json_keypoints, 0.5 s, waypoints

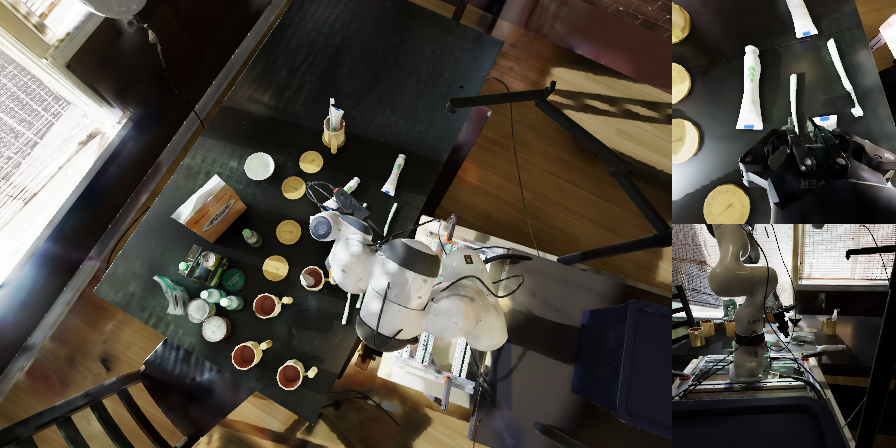R 378 -185 58, -17 -35 -92, -91 41 0, 29. Camera 321 139 1337, 8 -23 -97, -95 -32 0
{"arm": {"points": [397.3, -142.4, 168.0, 400.0, -195.2, 57.4, 355.0, -174.7, 57.7]}}

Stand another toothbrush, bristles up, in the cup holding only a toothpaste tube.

{"arm": {"points": [401.2, -145.3, 128.0, 403.1, -199.9, 18.3, 358.5, -178.8, 18.2]}}
